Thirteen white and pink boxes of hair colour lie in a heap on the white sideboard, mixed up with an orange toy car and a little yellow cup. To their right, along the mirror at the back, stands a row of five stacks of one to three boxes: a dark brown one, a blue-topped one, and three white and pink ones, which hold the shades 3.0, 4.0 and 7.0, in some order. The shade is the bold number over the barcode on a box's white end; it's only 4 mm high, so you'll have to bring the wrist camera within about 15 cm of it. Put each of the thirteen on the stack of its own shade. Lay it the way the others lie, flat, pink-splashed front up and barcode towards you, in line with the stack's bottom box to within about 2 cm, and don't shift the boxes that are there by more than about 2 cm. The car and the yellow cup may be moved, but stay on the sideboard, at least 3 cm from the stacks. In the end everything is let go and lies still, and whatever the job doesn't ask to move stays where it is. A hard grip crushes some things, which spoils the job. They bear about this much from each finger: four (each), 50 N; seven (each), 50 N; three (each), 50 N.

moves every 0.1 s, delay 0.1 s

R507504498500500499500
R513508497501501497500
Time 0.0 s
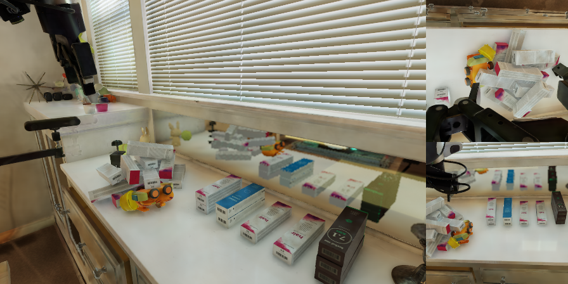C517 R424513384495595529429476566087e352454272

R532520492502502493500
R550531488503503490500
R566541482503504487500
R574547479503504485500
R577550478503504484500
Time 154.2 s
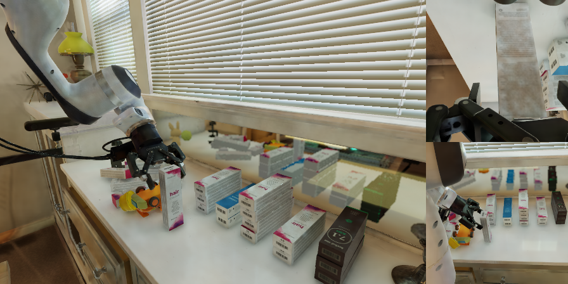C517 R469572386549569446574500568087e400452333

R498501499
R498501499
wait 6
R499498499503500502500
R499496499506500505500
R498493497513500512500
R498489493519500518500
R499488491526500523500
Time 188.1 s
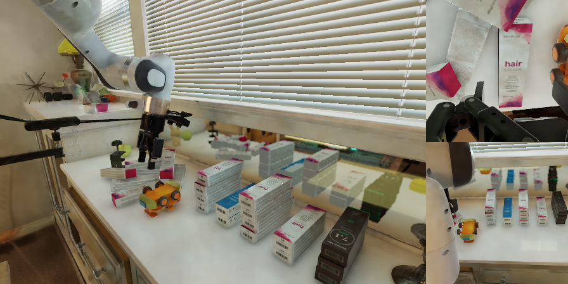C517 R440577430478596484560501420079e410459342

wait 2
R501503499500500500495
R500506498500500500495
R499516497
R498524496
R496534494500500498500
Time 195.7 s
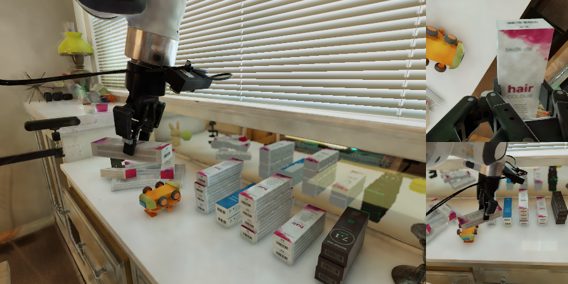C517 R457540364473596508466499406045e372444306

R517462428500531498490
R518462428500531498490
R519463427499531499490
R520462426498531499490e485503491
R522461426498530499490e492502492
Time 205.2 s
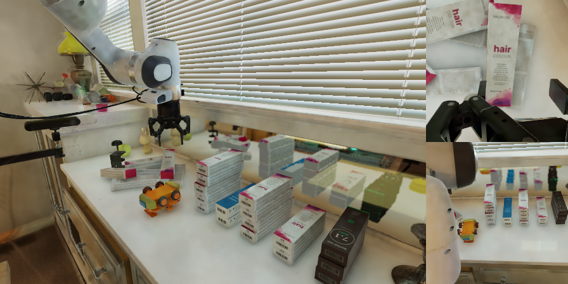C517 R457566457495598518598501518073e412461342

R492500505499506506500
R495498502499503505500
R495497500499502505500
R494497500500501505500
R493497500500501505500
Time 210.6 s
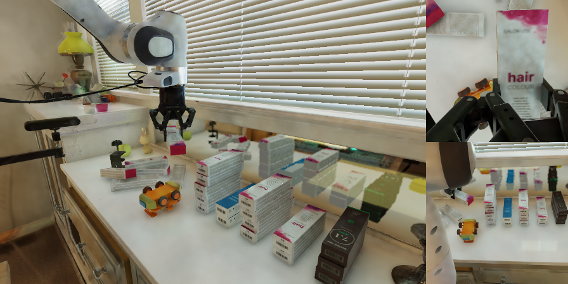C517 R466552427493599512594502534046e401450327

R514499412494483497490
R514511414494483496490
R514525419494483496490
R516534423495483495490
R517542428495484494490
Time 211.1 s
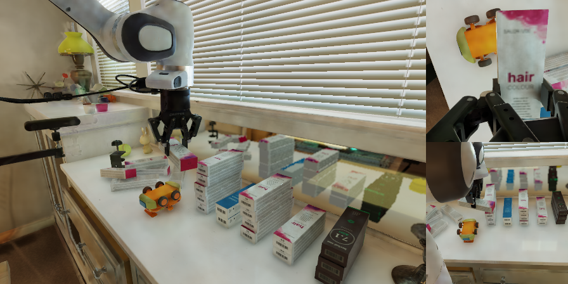C517 R472558397494600506585502553046e396446317

R517546432495484494490
R516550437496486494490
R515552443496488495490
R514550455497491496490
R513548466497493497490
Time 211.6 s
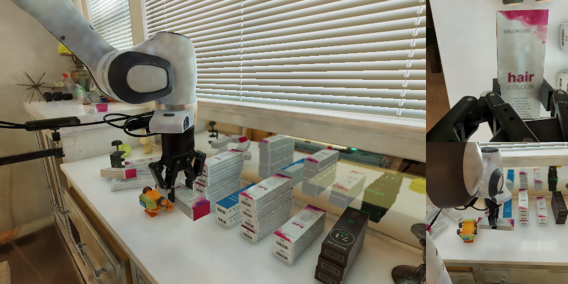C517 R476577376498600502576500565046e397446315

R511536481497495498490
R509526490498497498490
R509513497498497499490
R509504498498498499490
R509499499
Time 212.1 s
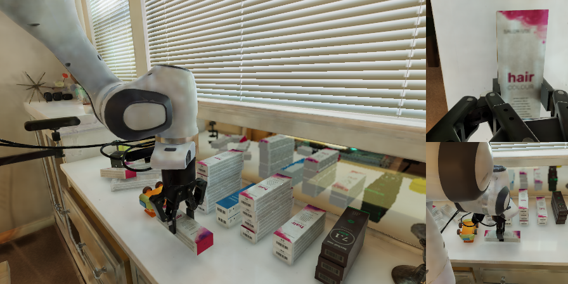C517 R477590370499600501574500567046e403448318

R509497499
R510496499
R510496499
R509497499
R506498500
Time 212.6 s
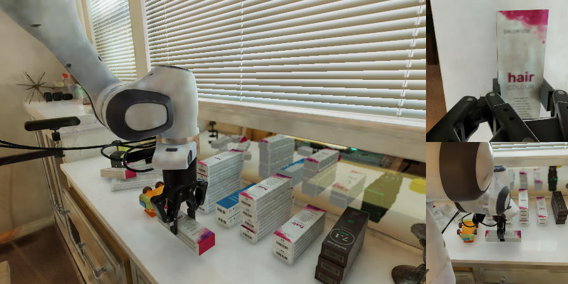C517 R479589369500600500573500568046e404448318

R502500501
hold
R498501501
R497500500
R498499500
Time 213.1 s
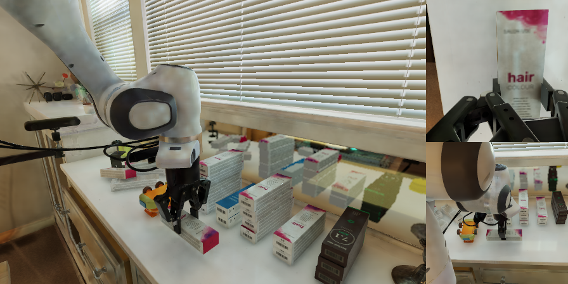C517 R479589369500600500573500568046e405449318

hold
hold
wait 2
R499504499
R499509500
R498516500499501501490
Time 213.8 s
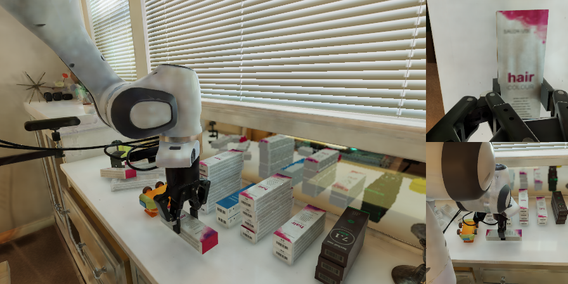C517 R479590369499600499573501568046e405449319

R499522500
R500522501
R502519503
R504513504
R505507504
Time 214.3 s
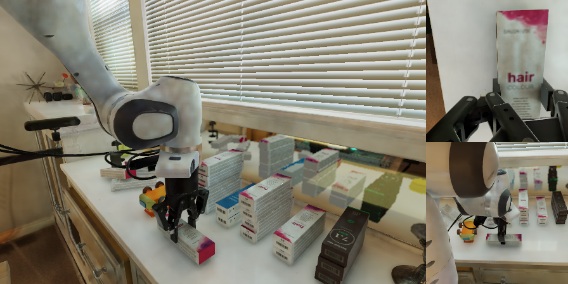C517 R478596368497600497574504567046e408450320

R505504504
R504502503
R504502503501500498540
R503502503501500498540
R502503502501500499540
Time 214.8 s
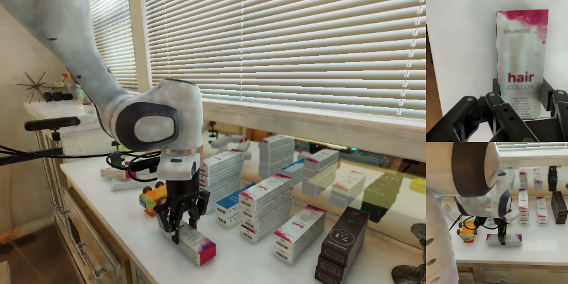C517 R478596369498600497574503567053e409451321

R501503501501500499534
R500503501500500500525
R499502500500500500515
R499501500500500500506
hold
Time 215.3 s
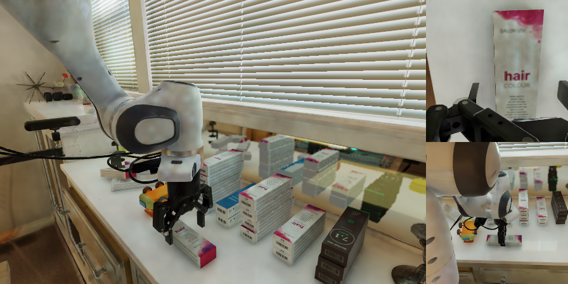C517 R479597369499600498574502567087e409451321

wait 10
R500494499
R499489499
R499476500
R498464500
R490455506497500498486
R482450513495499496486
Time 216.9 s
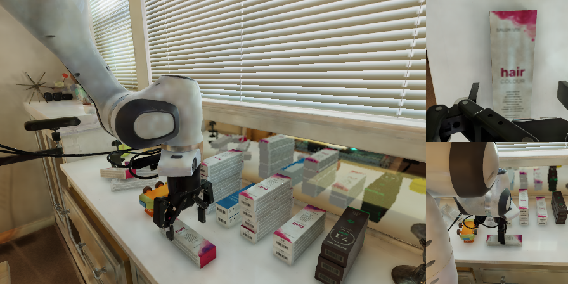C517 R480591370500600498574501567085e406450320

R474455521493499493488
R469462524492499492500
R472474518493499494500
R477483510494500496500
R487490500496500498500
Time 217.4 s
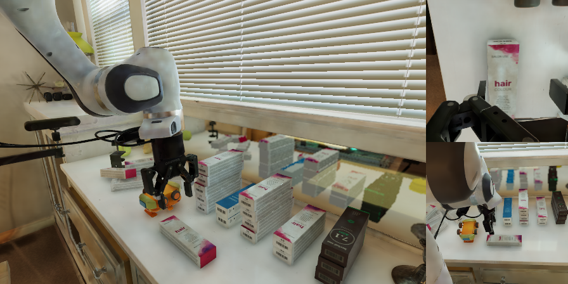C517 R471579381509599492573499568073e397446317

R494494495497500500500
R497496492
R497496492
R497496493
R497496493
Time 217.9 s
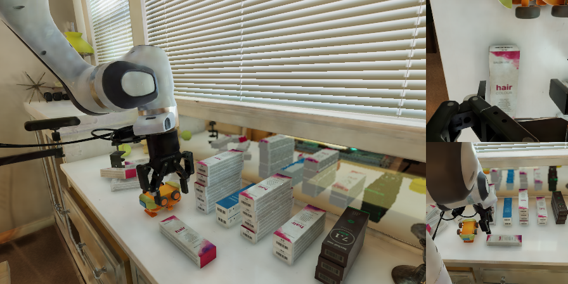C517 R470579381510599491573499568073e396446317

R498495494
R499496496
R500497497
hold
hold
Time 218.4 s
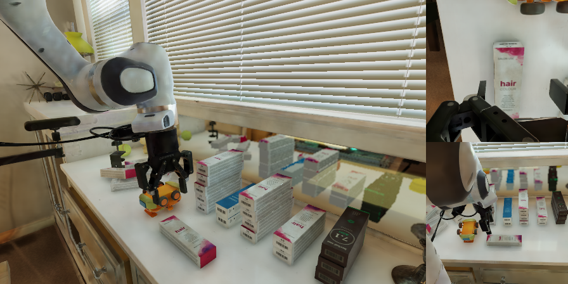C517 R470577379509599489573501568073e395446316

hold
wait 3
R501508500
R501515499
R502533497
R504549497
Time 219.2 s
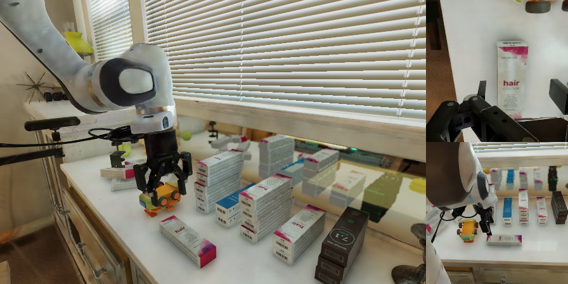C517 R469579378509599488573501569073e396446317

R506555499
R507554500
R508543502
R508532504501503500500
R507519505501503499500
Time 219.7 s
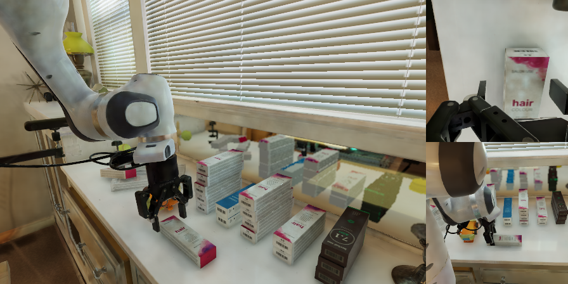C517 R469595375508599488572503570073e403449321

R508511507501503499500
R508506507502502498500
R508505507502502498500
R508505507502502499460
R507506506501502499460
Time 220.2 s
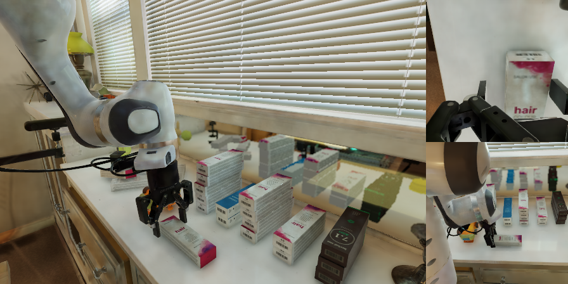C517 R470596375509599488572502569071e405450323

R506506505501502499460
R504505505501501500460
R501504504500501500460
R500503503500500500460
R499503503500500500460
